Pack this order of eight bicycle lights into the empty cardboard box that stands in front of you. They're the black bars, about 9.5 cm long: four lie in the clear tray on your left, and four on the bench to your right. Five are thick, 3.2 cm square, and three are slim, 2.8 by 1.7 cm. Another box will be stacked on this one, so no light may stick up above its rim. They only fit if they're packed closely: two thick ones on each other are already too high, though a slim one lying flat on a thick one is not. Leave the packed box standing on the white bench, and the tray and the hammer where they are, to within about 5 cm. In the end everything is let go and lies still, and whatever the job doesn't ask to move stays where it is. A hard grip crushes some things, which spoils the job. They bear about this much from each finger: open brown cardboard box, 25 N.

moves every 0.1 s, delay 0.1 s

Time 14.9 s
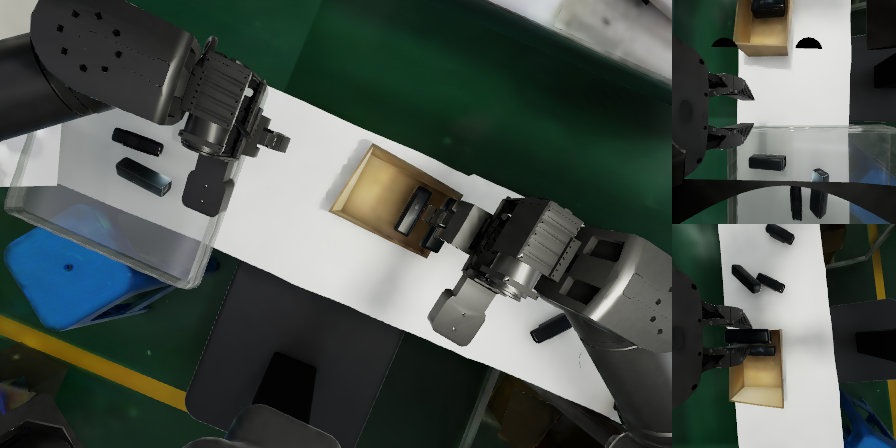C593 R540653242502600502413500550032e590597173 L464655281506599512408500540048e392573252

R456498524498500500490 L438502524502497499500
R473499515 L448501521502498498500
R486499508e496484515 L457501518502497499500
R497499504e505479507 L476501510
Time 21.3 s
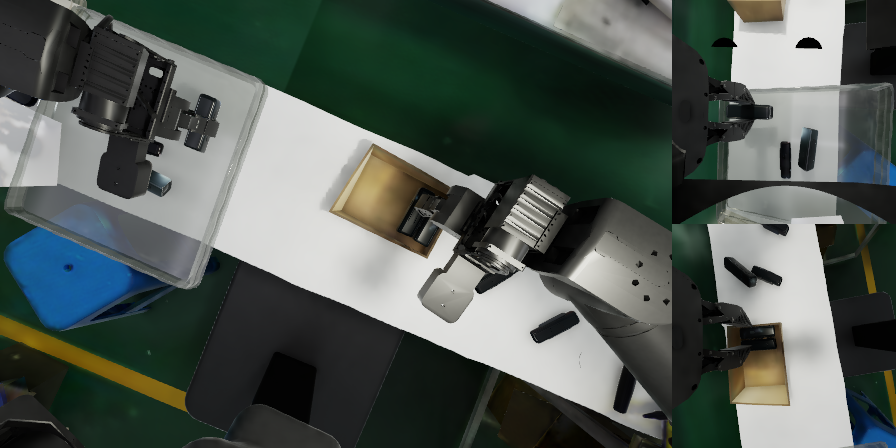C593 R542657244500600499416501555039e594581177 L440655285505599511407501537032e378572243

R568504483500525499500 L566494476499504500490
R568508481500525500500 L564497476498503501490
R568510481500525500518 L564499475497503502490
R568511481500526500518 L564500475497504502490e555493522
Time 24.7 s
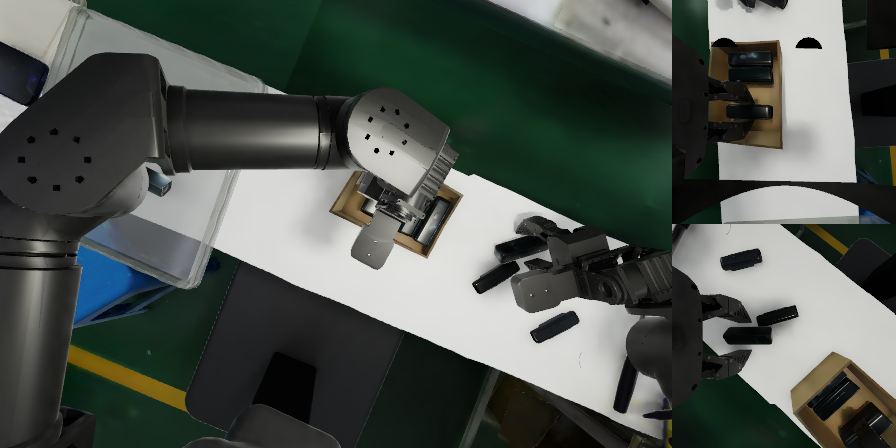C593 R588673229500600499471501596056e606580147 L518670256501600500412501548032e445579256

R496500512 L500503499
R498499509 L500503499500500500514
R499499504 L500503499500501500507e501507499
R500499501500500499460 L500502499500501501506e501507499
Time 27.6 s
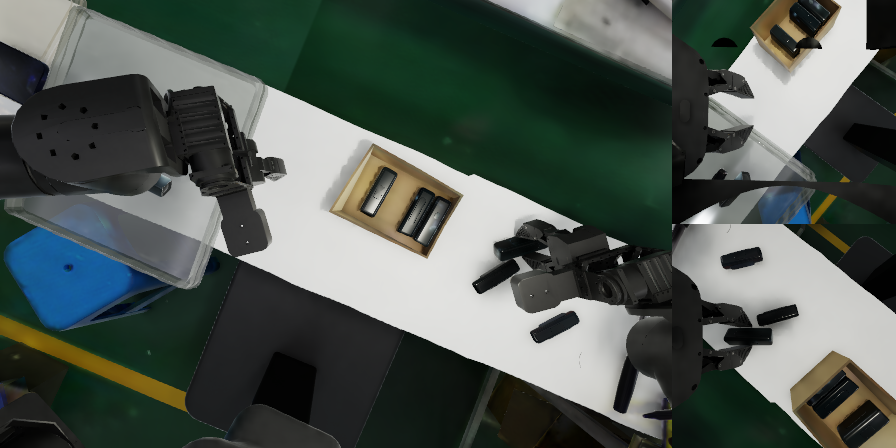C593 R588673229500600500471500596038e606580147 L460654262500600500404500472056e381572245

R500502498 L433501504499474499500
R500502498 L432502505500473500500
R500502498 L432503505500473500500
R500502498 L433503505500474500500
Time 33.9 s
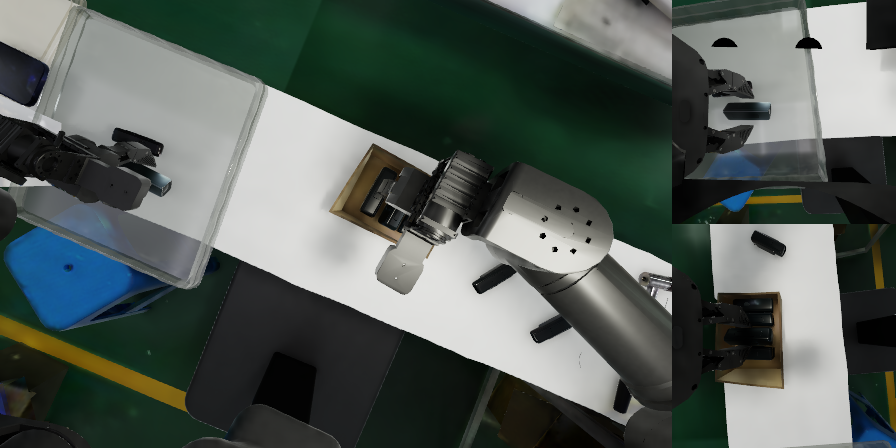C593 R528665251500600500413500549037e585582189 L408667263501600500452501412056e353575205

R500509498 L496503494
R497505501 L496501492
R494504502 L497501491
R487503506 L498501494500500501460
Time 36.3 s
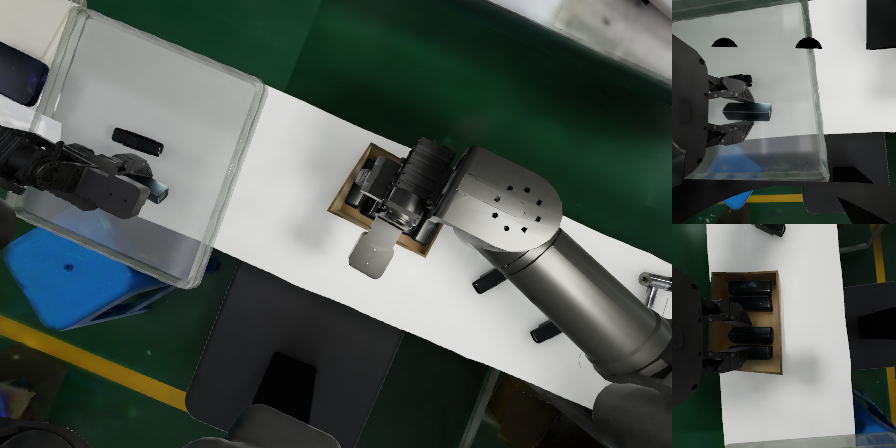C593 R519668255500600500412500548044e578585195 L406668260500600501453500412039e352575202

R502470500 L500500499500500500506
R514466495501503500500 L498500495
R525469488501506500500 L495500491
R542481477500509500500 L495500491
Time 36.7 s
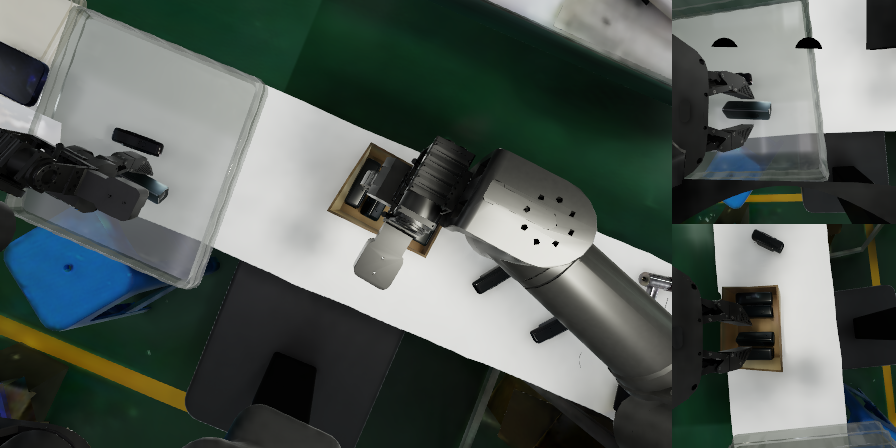C593 R521659254500600499413501549044e581581193 L406668259500600500453500412053e352575202

R551490470501512500500 L497500493
R559498464500514500500 L499500496500501500460
R558502463500513500500 L499500498500501500460
R559509463500513500500 L500500500500500500460
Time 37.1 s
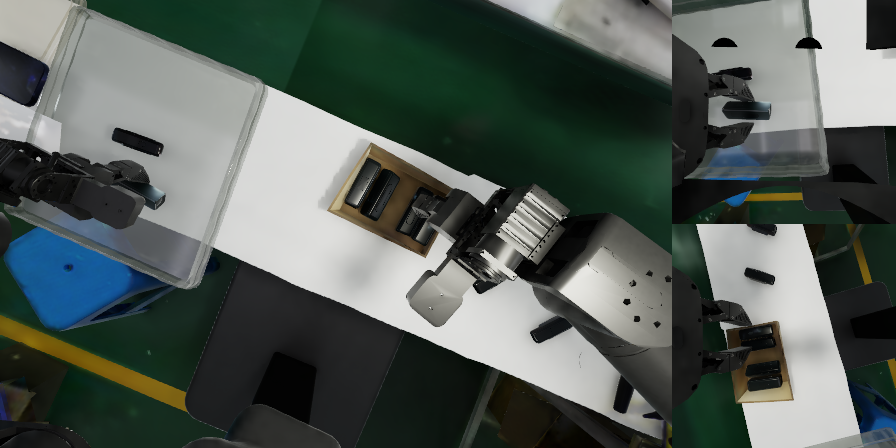C593 R540655243501600500422501563044e596578176 L404668257500600500453500412045e351575198

R559514463500514500500 L500500500500500500461
R559517462500514500500 L500500500500500500461
R559518462499513500500 L500500500500500500461
R551519467499512500500
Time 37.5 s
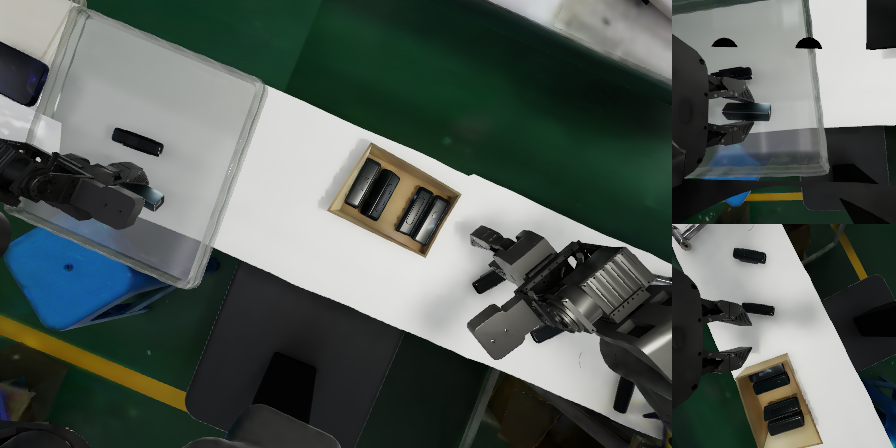C593 R564659229500600501435500576044e605576153 L404668256500600500453500412039e351575198

R543519472499510499500e503501464
R526515482499506500500e501504479
R513511491500503500500
R504504498
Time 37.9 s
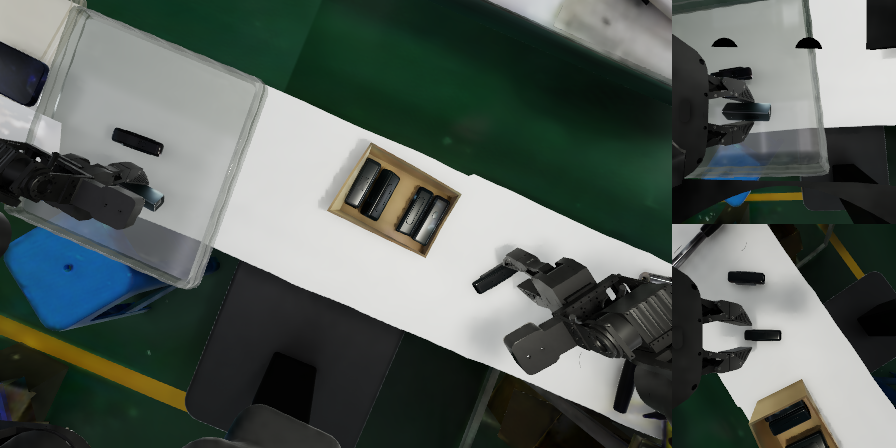C593 R581667217501600500446501584044e607576139 L404668256500600500453500412039e351575198

hold
hold
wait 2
L500500500500500500514
L500500500500500500512
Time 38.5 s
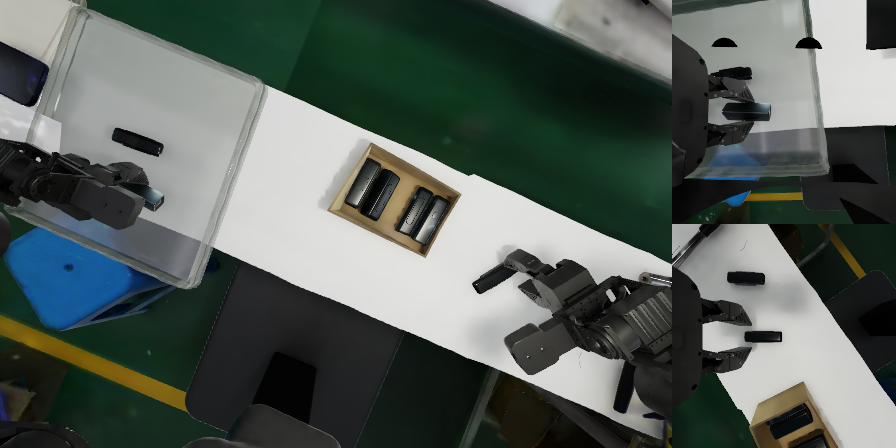C593 R581667217501600500446501584044e607576138 L404668256500600500453500412040e351575198

L500500500500500500510
hold
hold
hold
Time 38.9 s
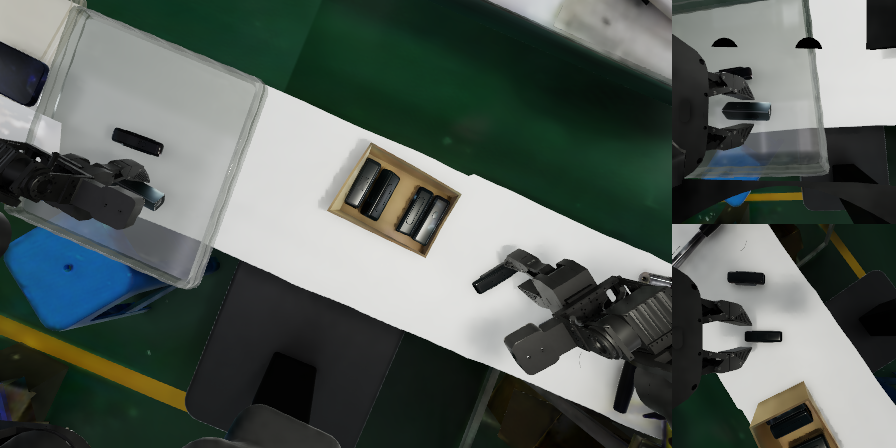C593 R581667217501600500446500584044e607576138 L404668256500600500453500412050e351575198

hold
L500499500
hold
L500491500
L500483500
L501473502501500500507
L501467502501501500507
L495473506501501499505
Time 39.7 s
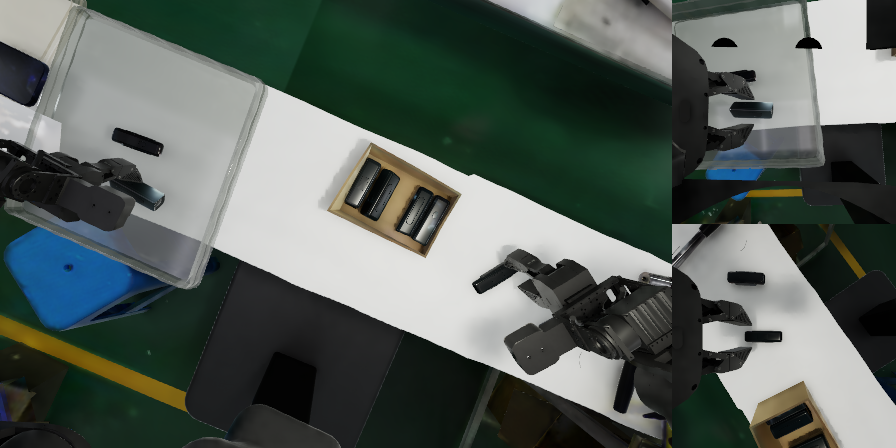C593 R581667217501600500446500584044e607576138 L404661256499600500453499412053e351575196

L488483510501501498500
L484492511
L485497510500500499500
L491499505
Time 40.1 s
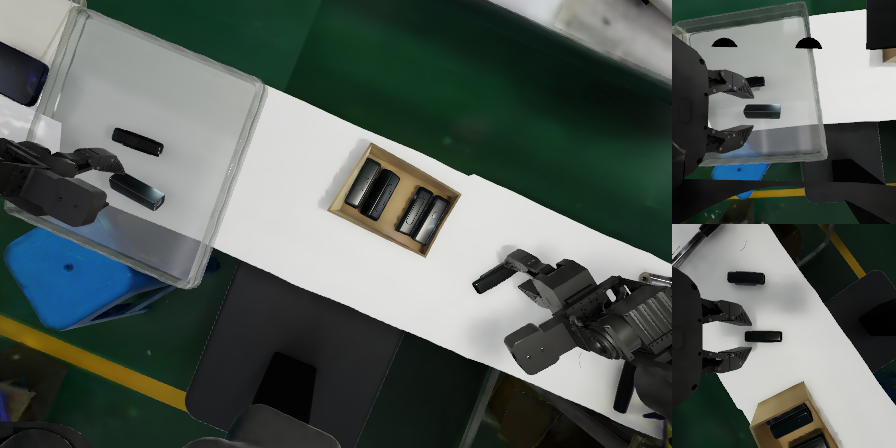C593 R581667217501600500446500584044e607576138 L400655259501600500451501413056e350575193

L496499502
hold
hold
L503502499
L506506497
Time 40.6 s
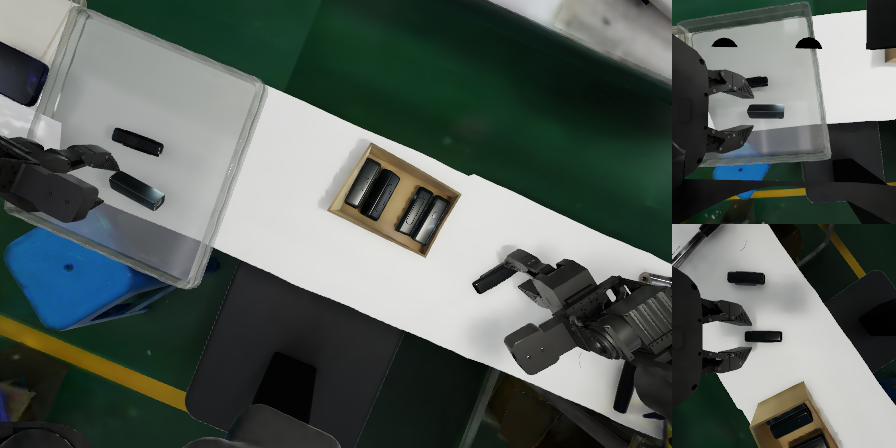C593 R581667217501600500446500584044e607576138 L398655260501600500451501413056e350575193

L514516493500501501500
L518523489
L514522489
L506518493
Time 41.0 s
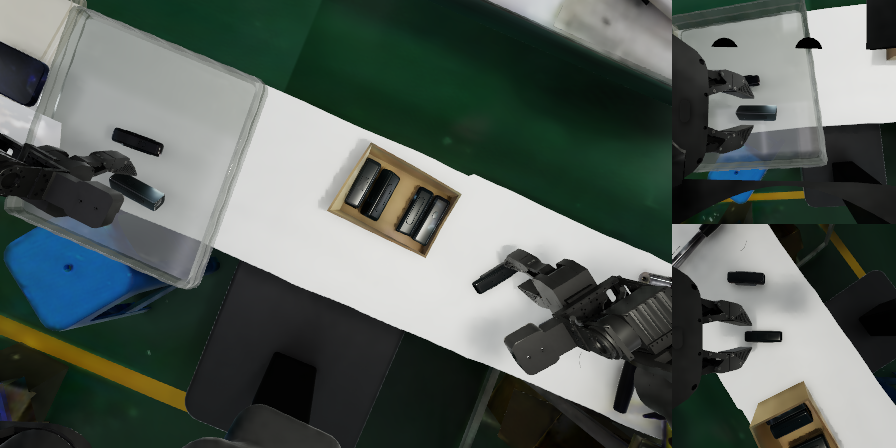C593 R581667217501600500446500584044e607576138 L403660258501600501451501413056e351575195

L502514497
L500512498
L499511499
L499510499
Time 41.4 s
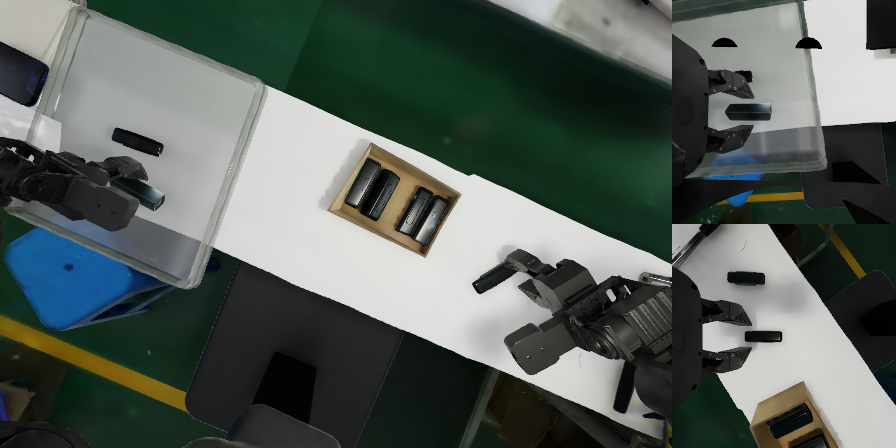C593 R581667217501600500446500584044e607576138 L405666257501600500451501413056e351575197

L498507499
L498504498
L496502494
L494502490
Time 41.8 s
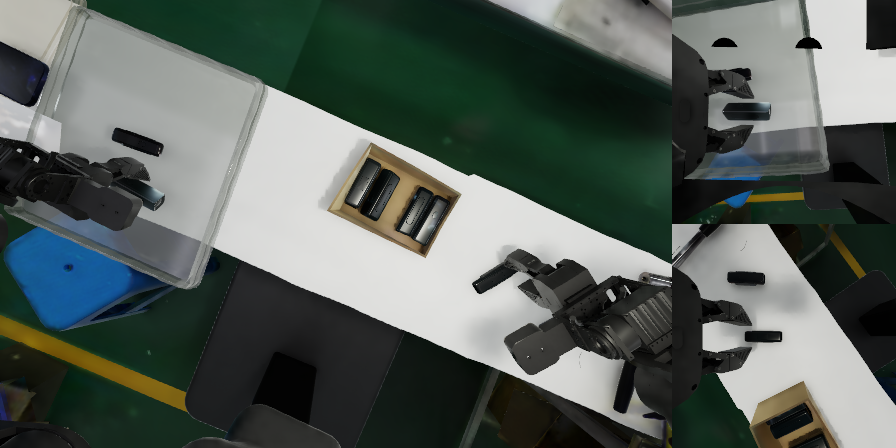C593 R581667217501600500446500584044e607576138 L404667256501600500451501413056e351575197

L496501492
L498501496
L500501498500501501460
L500501499500500501460
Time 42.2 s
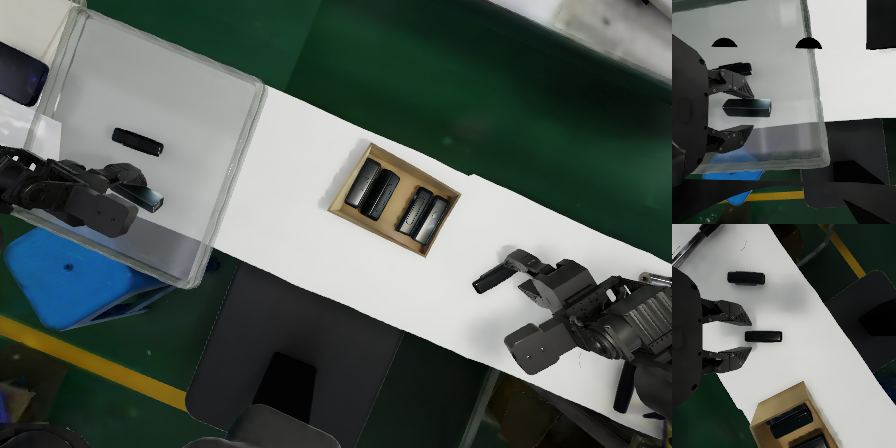C593 R581667217501600500446500584044e607576138 L403668254501600500451500413056e350575195

L500501499500500500460
L500501498500500500462
L500500499500500500462
L500500499500500500462
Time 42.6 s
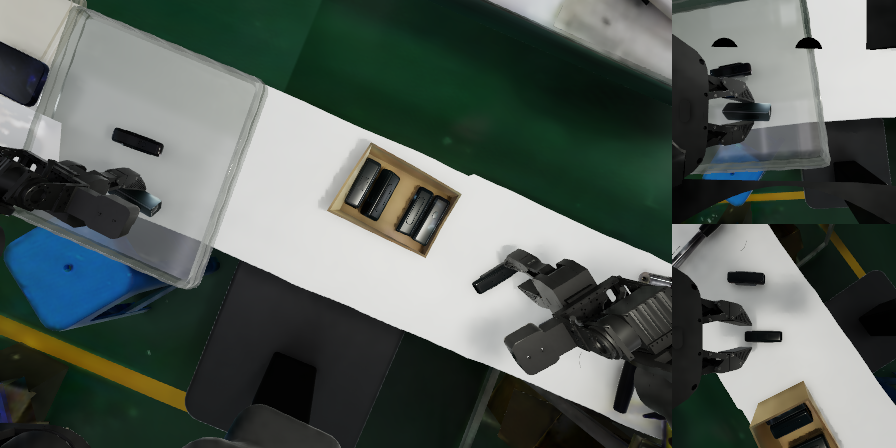C593 R581667217501600500446500584044e607576138 L403668254500600501450501413039e350575195

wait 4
L500500500500500500515
L500500500500500500515
L500500500500500500514
L500500500500500500506
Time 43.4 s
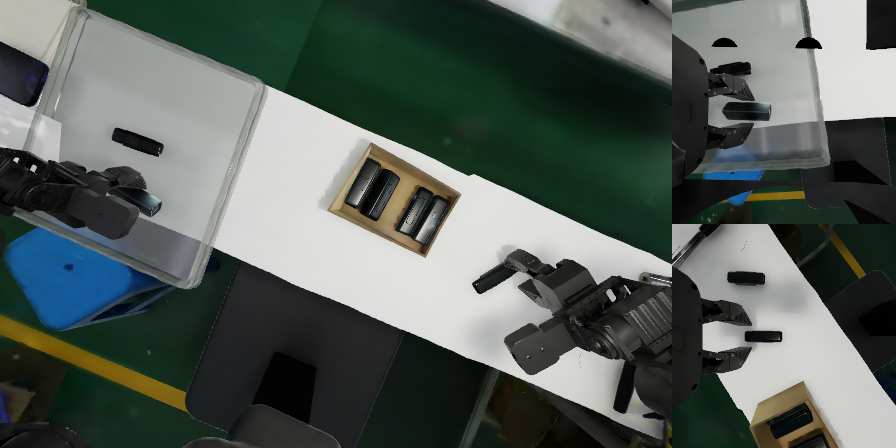C593 R581667217501600500446500584044e607576138 L403668254500600500451501413047e350575195

hold
hold
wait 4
L497500496
L494500491
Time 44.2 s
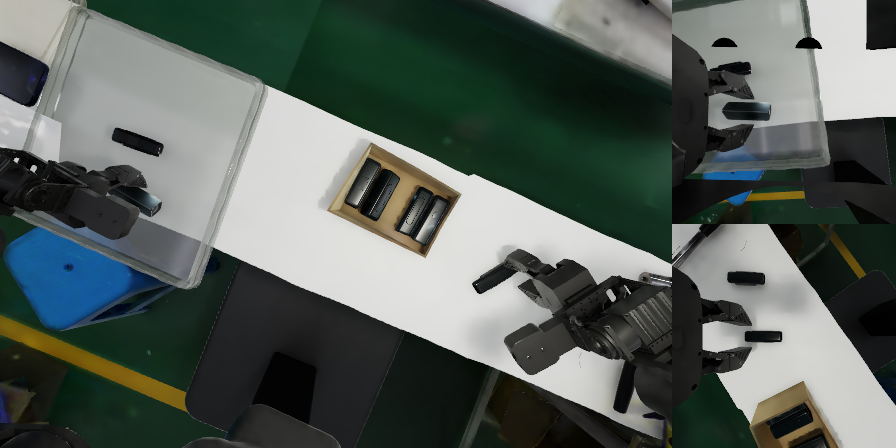C593 R581667217501600500446500584044e607576138 L402668253500600500451501413053e350575194

L495500491
L497500493
L498500497500500500460
L499500499500500500460
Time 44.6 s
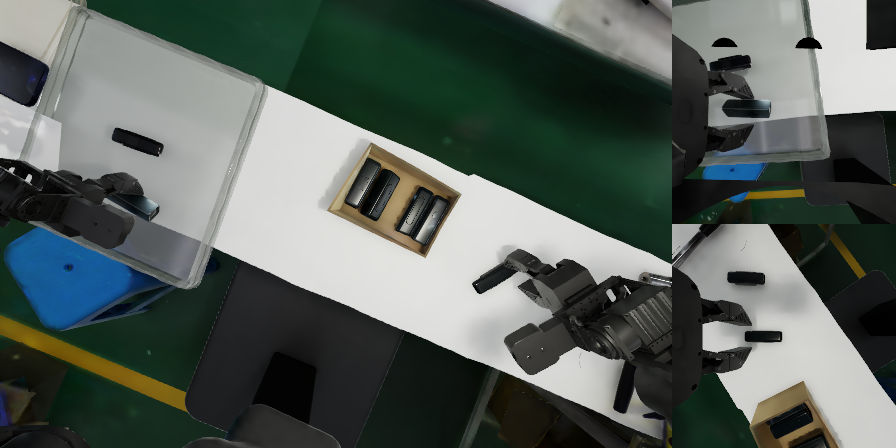C593 R581667217501600500446500584044e607576138 L401668250500600500451500413049e350574191

L500500501500500500460
L499500501501500500461
L499500501501500500461
L500500501500500500461
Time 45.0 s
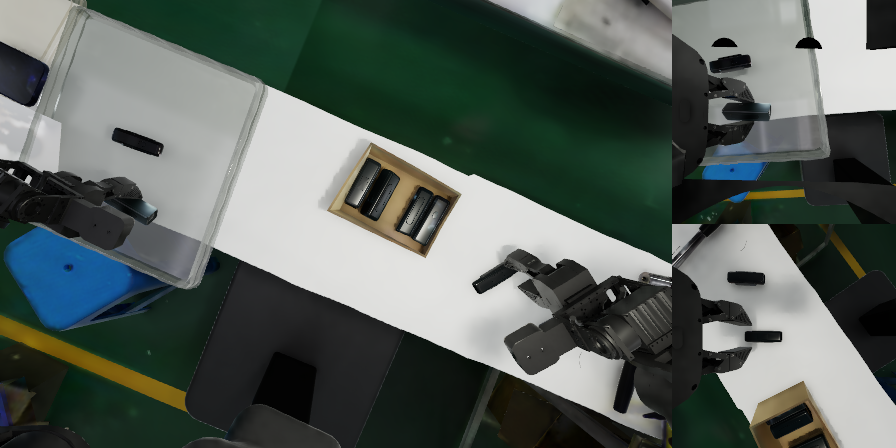C593 R581667217501600500446500584044e607576138 L401668250500600500451501413039e350574190

hold
hold
hold
hold
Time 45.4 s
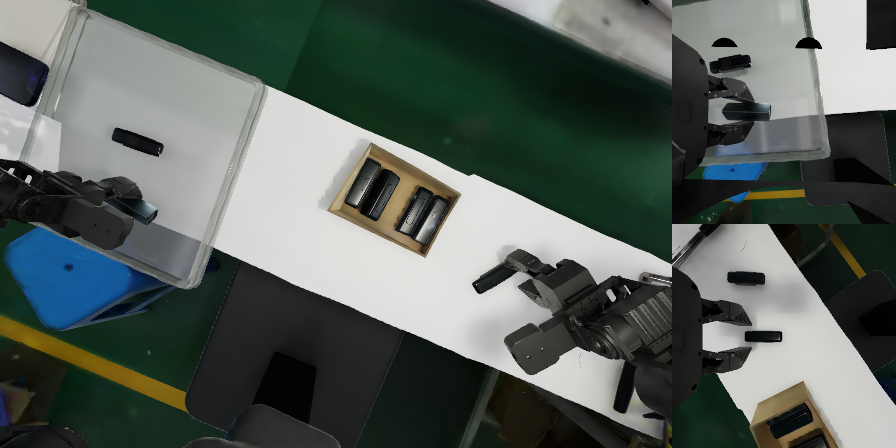C593 R581667217501600500446500584044e607576138 L401668250500600500450501413039e350574190

hold
hold
L500500500500500500514
L500500500500500500512
L500500500500500500510
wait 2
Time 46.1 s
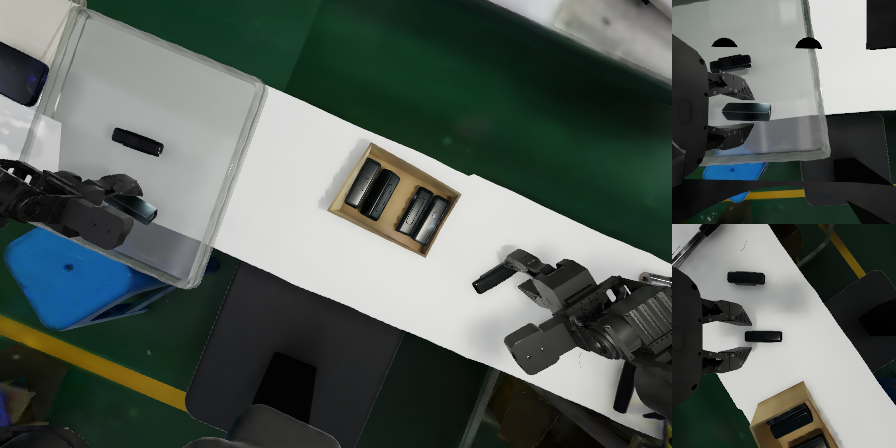C593 R581667217501600500446500584044e607576138 L401668250500600500451500413049e350574190

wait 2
L500499500
hold
L500491499
L500483499
L500474501
L501468503
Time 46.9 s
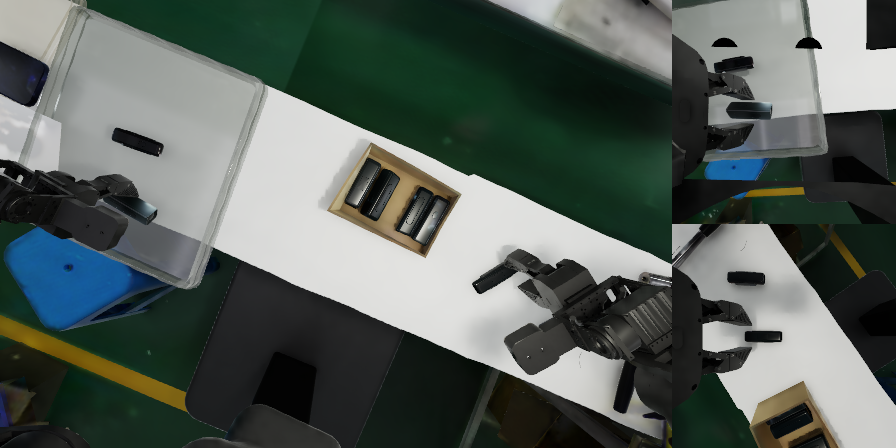C593 R581667217501600500446500584044e607576138 L400665250500600500451500413049e350574189

L494475508
L487485513
L484494512500501500500
L487497510
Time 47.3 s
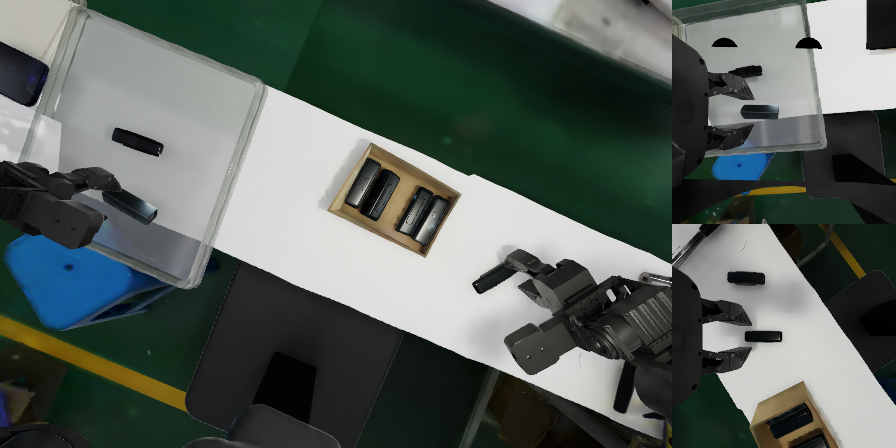C593 R581667217501600500446500584044e607576138 L397656252500600500450500413049e350574186

L493499506
L498499503
hold
hold
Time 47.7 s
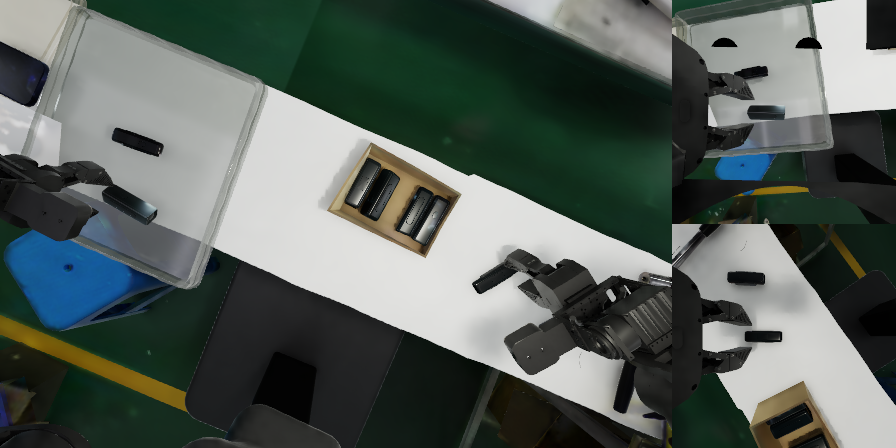C593 R581667217501600500446500584044e607576138 L395656254500600500450500414049e350574186

L501499500502500498500
L501499499504500497500
L502499495511500494500
L504500492517501490500
L506502485523501485500
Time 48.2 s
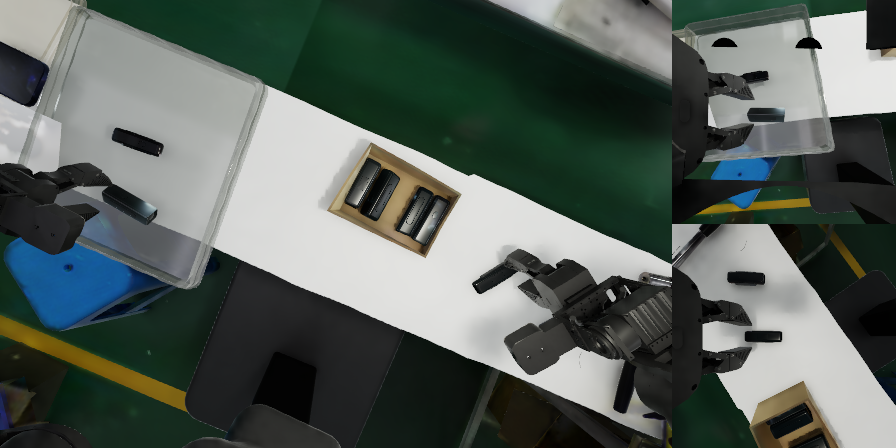C593 R581667217501600500446500584044e607576138 L395655254507599511450513415049e351574176

L507504483528501483500
L506512481525501484500
L507519483522501486500
L504518489514500490500
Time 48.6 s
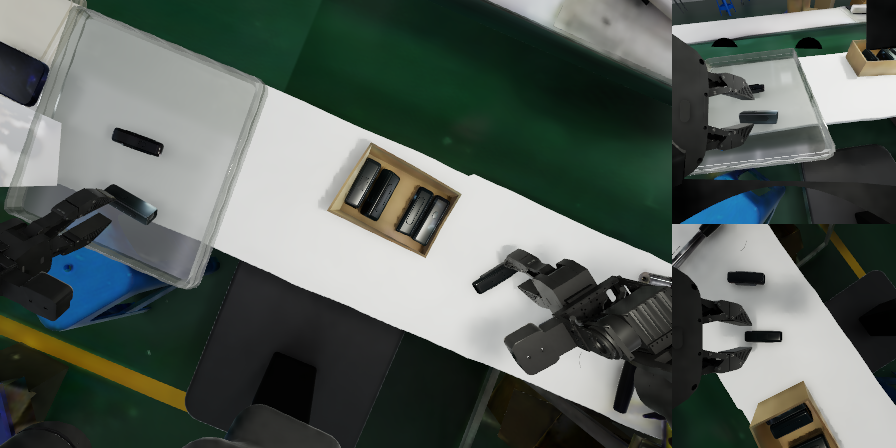C593 R581667217501600500446500584044e607576138 L398658249528584546454554429049e360577147

L503514492506499494500
L503510501503499497500
L504509503
L505509506
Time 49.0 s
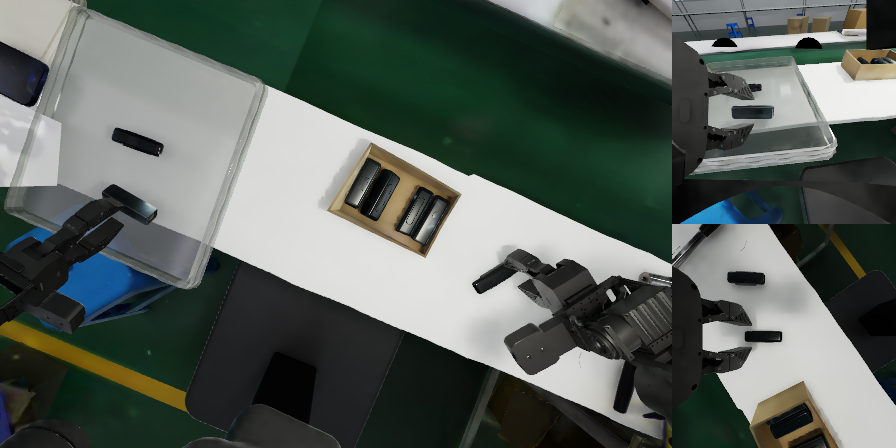C593 R581667217501600500446500584044e607576138 L398663247534577554459564434049e365581140

L506510507
L505508505
L504506503
L502503502
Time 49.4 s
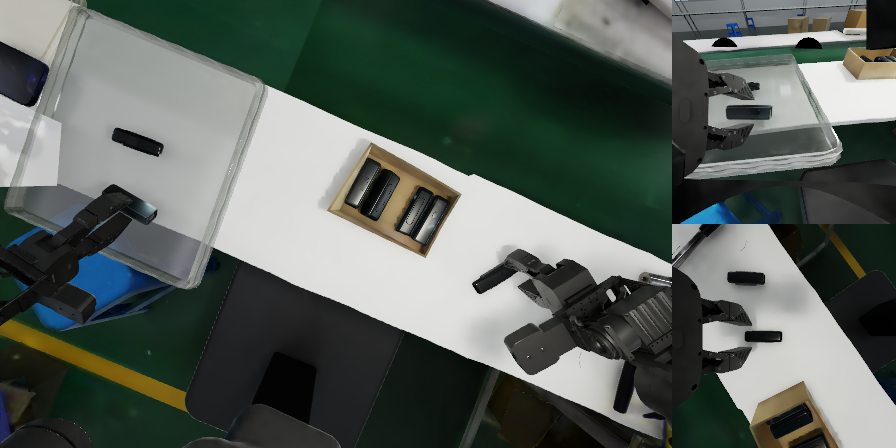C593 R581667217501600500446500584044e607576138 L400666249534577554460564435049e364584142

hold
L500501500500500500460
L500501500500500500460
L500500500500500500460
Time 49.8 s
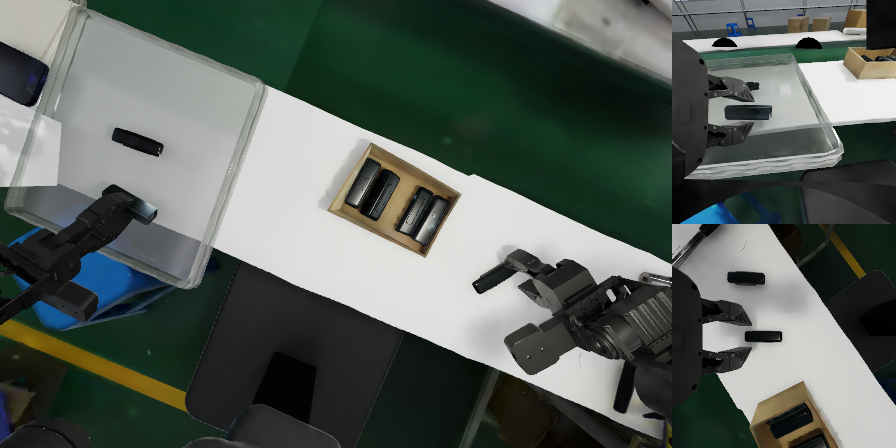C593 R581667217501600500446500584044e607576138 L400667250534577554460564435037e364584143

L500500500500500500468
L500500500500500500468
L500500500500500500468
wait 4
L500498500498500501490
L500495499496500502490
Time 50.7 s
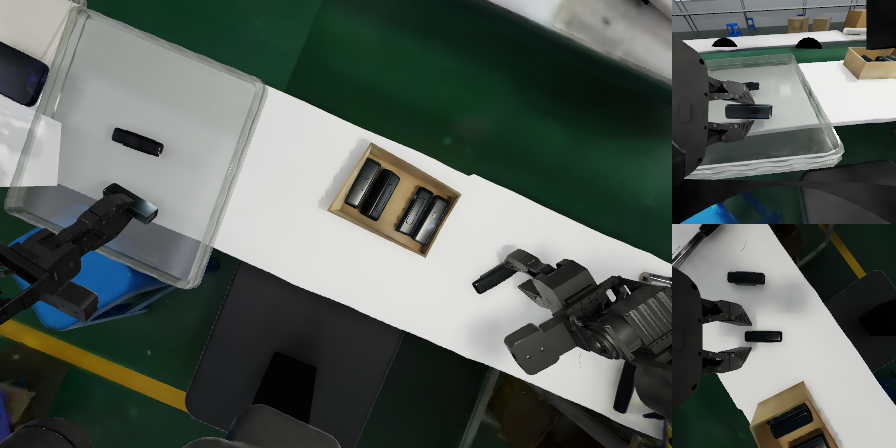C593 R581667217501600500446500584044e607576138 L400667250534577554460564434033e363584144

L501482499489501507490
L503471500483502511490
L519465502482508514490
L531466502481512514490
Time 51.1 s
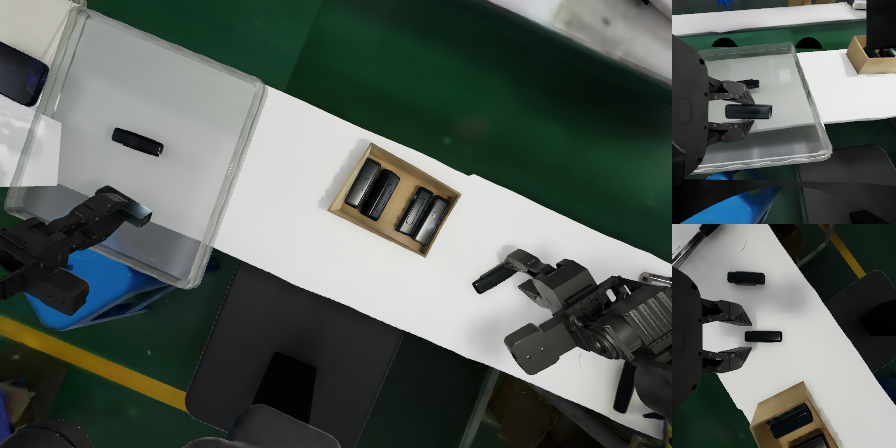C593 R581667217501600500446500584044e607576138 L400661249527588540455548425033e359581149

L552475503488518511490
L562485504494521507490
L570494500496524504490
L571498500497524503490
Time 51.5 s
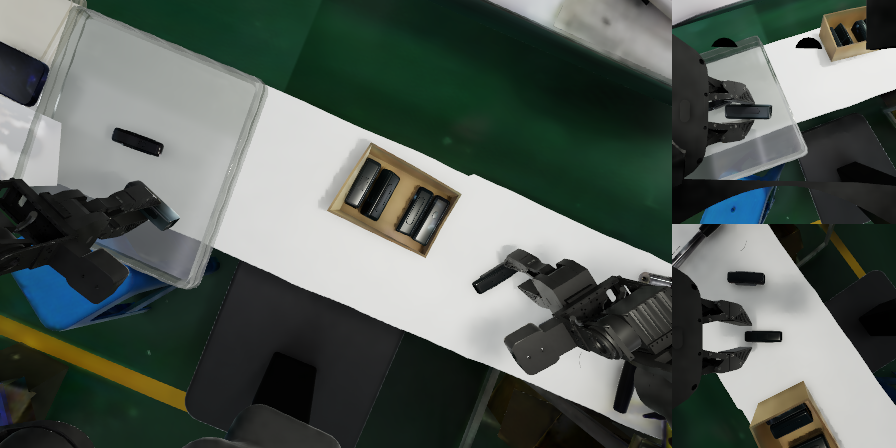C593 R581667217501600500446500584044e607576138 L421652250517597516430523433033e351578184

L571499499497524503490
L569499499498524504490
L568500501499523504490
L569500501499523504490
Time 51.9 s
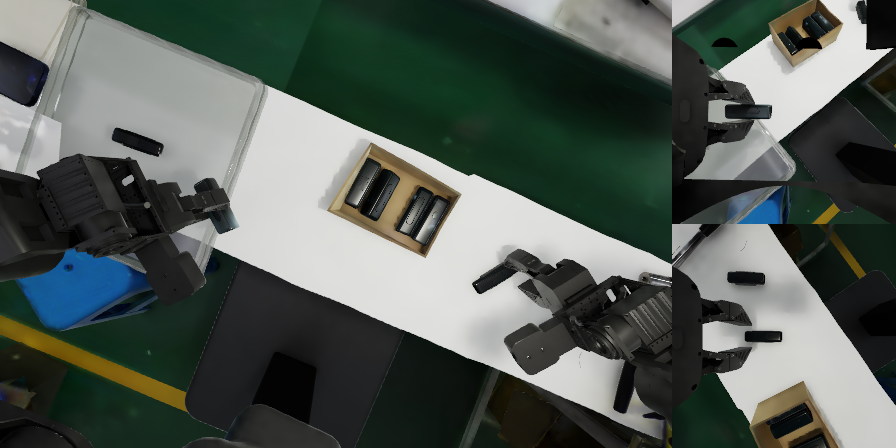C593 R581667217501600500446500584044e607576138 L450651250516599507410517459033e362573222

L568500502499523504490
L569499504500523504490
L570500504500523504490
L570500503500522503490
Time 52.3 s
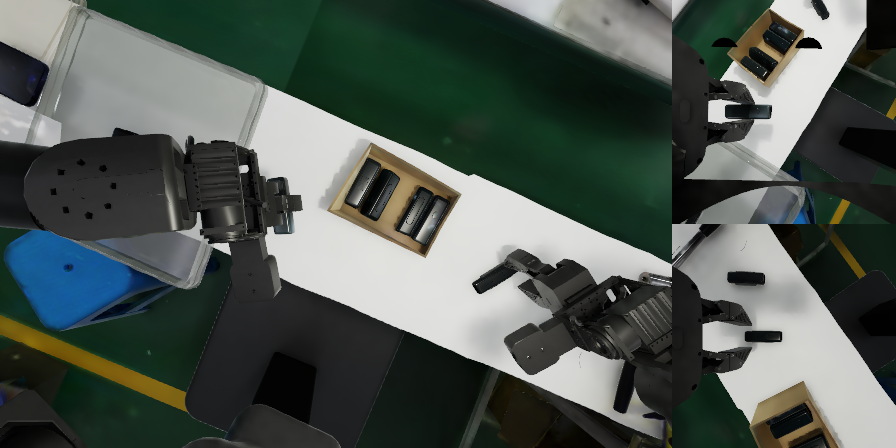C593 R581667217501600500446500584044e607576138 L478651250510599501401510491033e391566250

L570500503500522503490e586488523
L569500502501522504490e587491513
L569499505502522504490
L568500504501521504490
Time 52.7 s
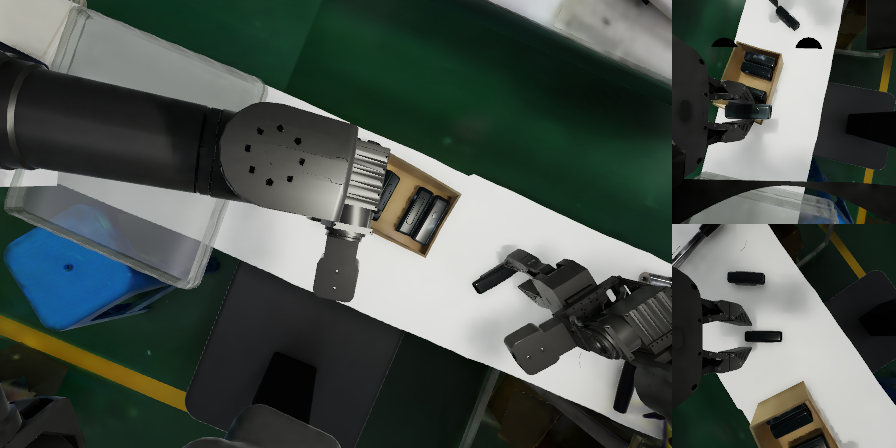C593 R581667217501600500446500584044e607576138 L506651250505600499403505524033e425562259

L556500503501517502490
L545500502501512501490
L525501503500507501490
L513501500
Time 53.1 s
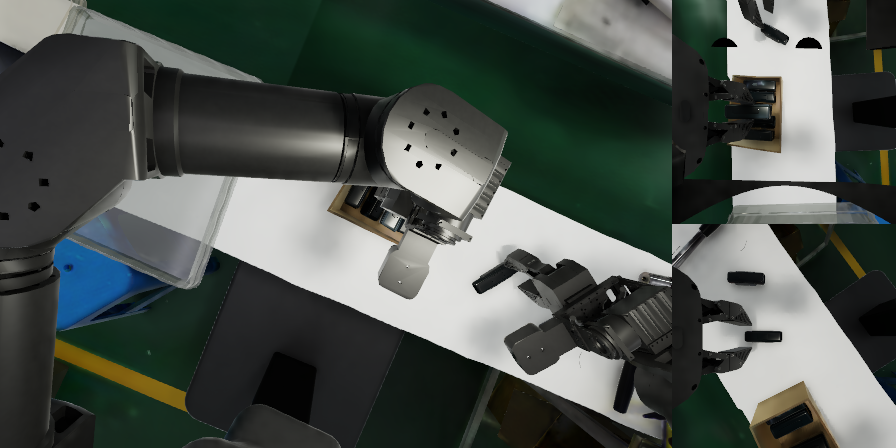C593 R581667217501600500446500584044e607576138 L526651251501600500411501546033e449564256

L503500501
L502500497
L501500497
L501500497
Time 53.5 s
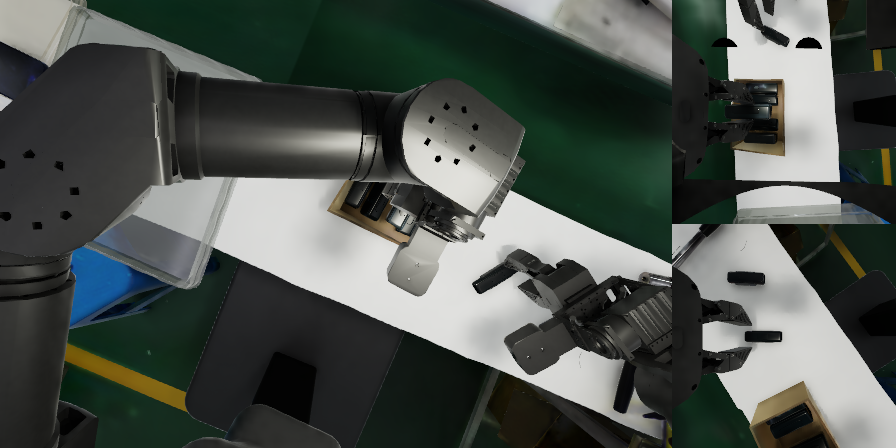C593 R581667217501600500446500584044e607576138 L528651251501600500412500547033e453565254

L501500497
L501500497
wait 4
R497504498 L499503499
R494507496 L497506499500501500490
R487513491 L497516499
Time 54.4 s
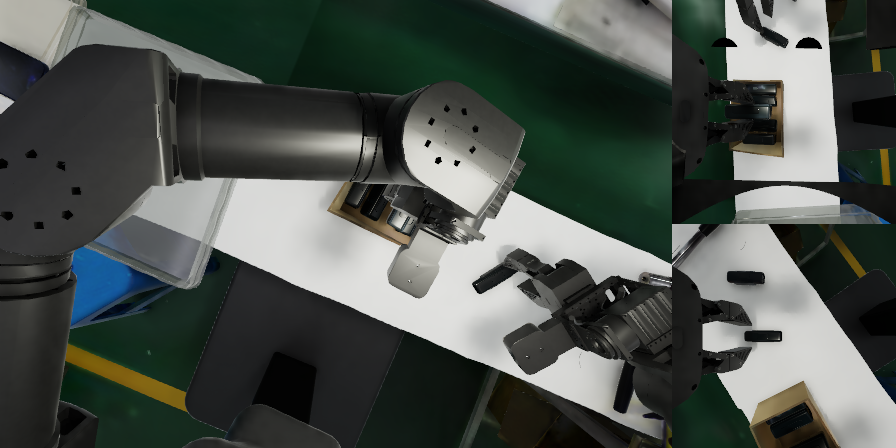C593 R581668217501600500447500585044e607576138 L528652250501600500412501547033e453565254

R483517489499500501500 L497525500501501500490
R487515491 L497526500
R494512496 L499521500e501520499
R498510499 L500515502e500519499
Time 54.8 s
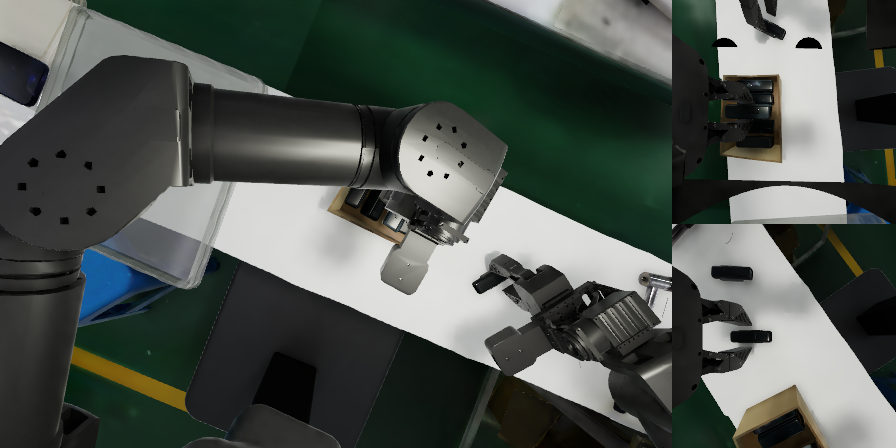C593 R576673214500600500447500585044e607578138 L527660250501600501413500549033e453569254

R499511499 L500512500
R499509499 L500511502
R499507499 L500513501
R499504500500500500460 L499511500
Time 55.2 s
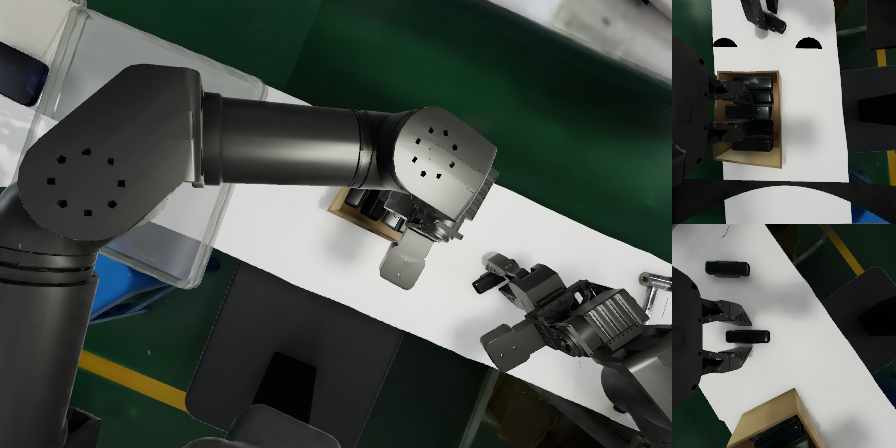C593 R576676214500600500447500585044e607579138 L528665250501600500412501548033e453574254

R499502500500500500460 L499508501
R499501500500500500465 L499504502e499511499
R499501500500500500473 L499502502e498511500
R499501500500500500473 L500501500499500500514
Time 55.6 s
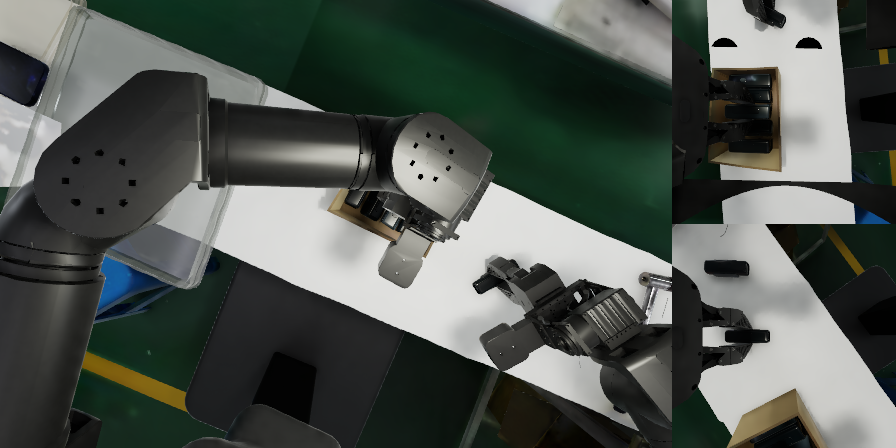C593 R576677214500600500447500585027e607579138 L527668250501600501413500548033e453577254

R499501500500500500473 L500500501500500500507
L500500501500500500506
hold
hold
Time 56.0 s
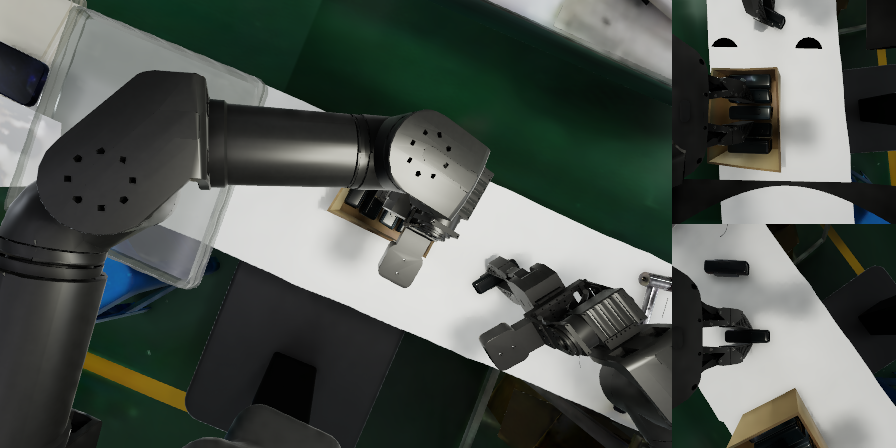C593 R576677214500600500447500585027e607579138 L527668250501600500413501548039e453578254

hold
hold
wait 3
R499498499 L500497500
R499496499 L500494500
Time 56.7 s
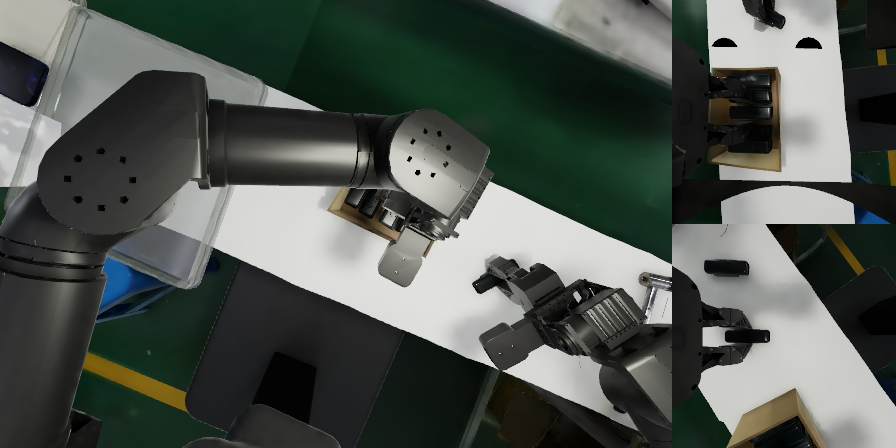C593 R576677214500600500447500585027e607579138 L527668250501600500413501548039e453578254

R500483499 L498482501
R502471500 L497471502500499500500
R502457505 L486467506501493500500
R500451506501499499490 L473470508501489500500
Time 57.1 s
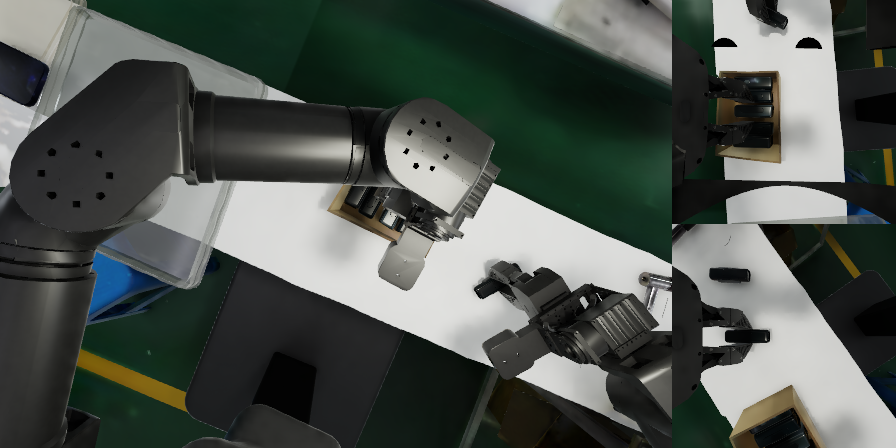C593 R575670213500600498447501585027e607577137 L525660251500600500411500546039e449575255

R489455515502496499490 L454481511500483500500e443492513
R478462522502493500490 L443490512500479499500
R460475532501488500490 L434497513499476500500
R451485540502486500490 L434498512499476500500
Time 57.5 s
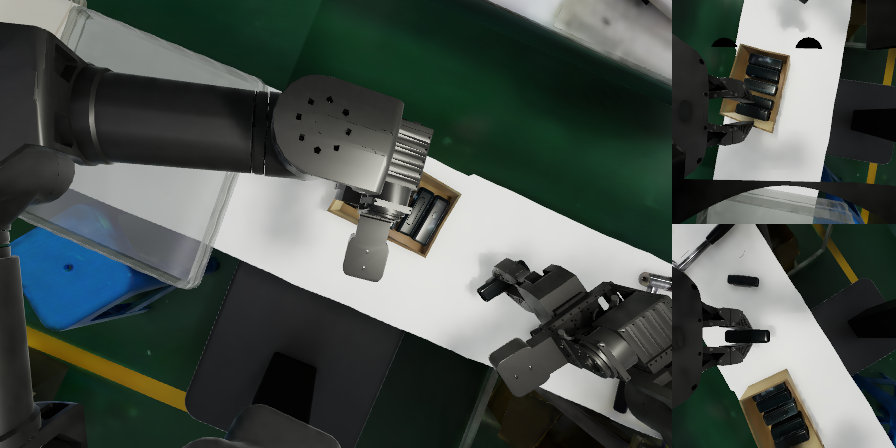C593 R571656216500600498443502582027e607574139 L509654256501600500403501525039e430572259

R444493543501484501490e484521561 L432499512499476500506
R445495543501484500490e478521562 L433499512500476500506
R442498543501484501490 L434500513500475500500e436494477
R443498542500484500490 L434500514500475500500e439494472
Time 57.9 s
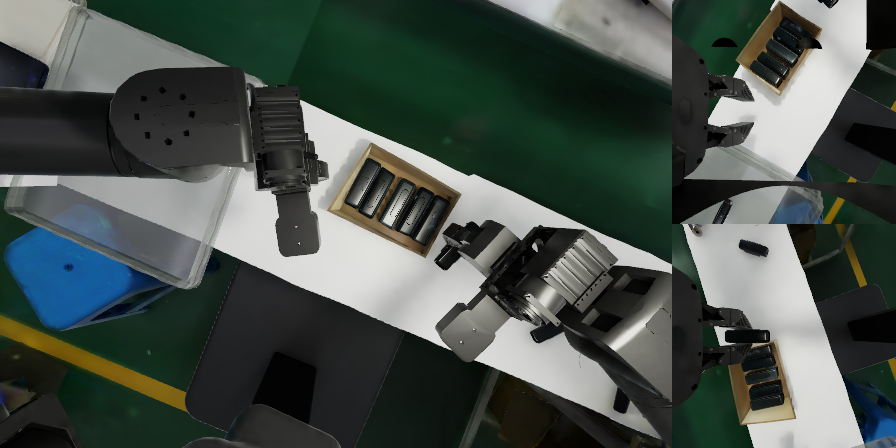C593 R550653232501600499427501568027e602581162 L482654262501600500401501489043e401571256

R452497537500487500490 L433499514499475500500
R458497533501489500490 L433499514499475500500
R476497521501493500490 L433500514499475500500
R487497512500496500490e490485517 L434502514500475500500
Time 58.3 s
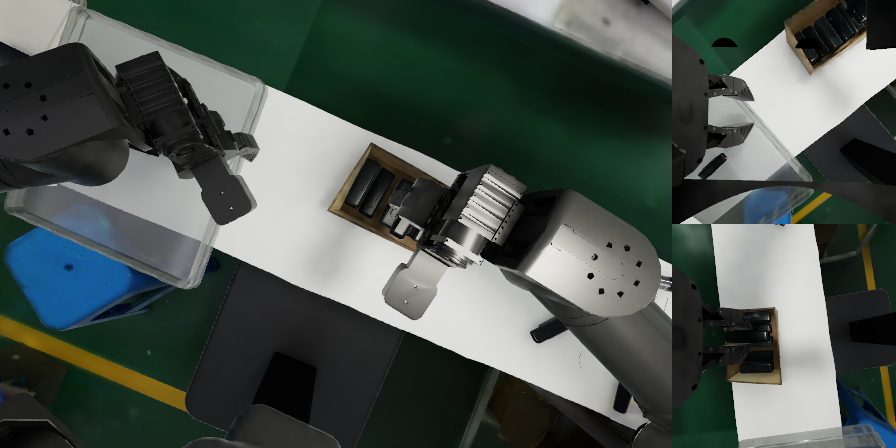C593 R528653247500600500414500551027e589584184 L451654269501600499413501451045e375571240

R498498506e498481509 L434505515500474500500
R502497504 L434508514499474500500
R503497502 L433510516500474500500
R501497501 L433511516500474500500
